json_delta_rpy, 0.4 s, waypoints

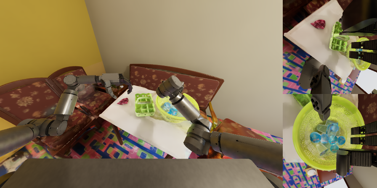R 566 -257 246, -3 1 -100, -34 94 2, 78, tips -59 -49 146, -82 -138 145, -57 -157 143, -6 -90 64. L 489 140 316, -24 -9 -97, 65 -75 -9, 81, tips -59 68 139, -74 156 130, -55 187 129, -11 105 32. Base. Camera 55 -2 664, 78 0 -63, 0 -100 1

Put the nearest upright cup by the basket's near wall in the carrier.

{"right": {"grip": 0.64, "thumb": {"thumb_x": 0.0, "thumb_y": -0.7, "thumb_z": -0.3}, "index": {"index_x": 0.2, "index_y": 0.3, "index_z": -0.1}, "middle": {"middle_x": 0.4, "middle_y": 0.8, "middle_z": -0.2}, "ring": {"ring_x": 0.0, "ring_y": 0.0, "ring_z": 0.1}}, "left": {"position": {"x": 0.1, "y": 0.2, "z": 0.1}, "rotation": {"roll": 0.0, "pitch": 0.0, "yaw": 0.1}, "grip": 0.64, "thumb": {"thumb_x": -0.1, "thumb_y": 0.6, "thumb_z": -0.3}, "middle": {"middle_x": 0.4, "middle_y": -0.7, "middle_z": 0.1}, "ring": {"ring_x": 0.0, "ring_y": 0.0, "ring_z": -0.1}}, "base": {"forward": 15.6, "left": -7.9, "turn_left": 0.8}}
